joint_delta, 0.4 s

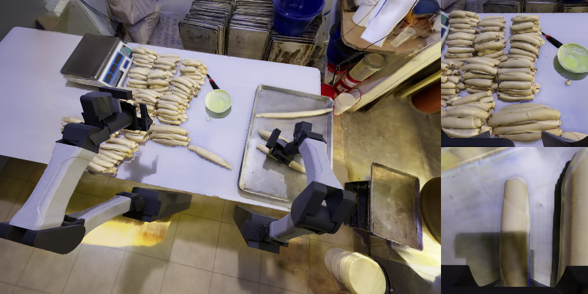R joints -5 112 83 -59 -13 -76, 355 -337 47, 4 23 -97, 95 -32 -3, 37. L joints 0 73 72 -42 0 0, 339 307 231, 74 0 -68, 1 -100 0, 74. Camera 113 -75 794, 30 7 -95, 21 -98 -1

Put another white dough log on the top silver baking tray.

R500500504502501500498
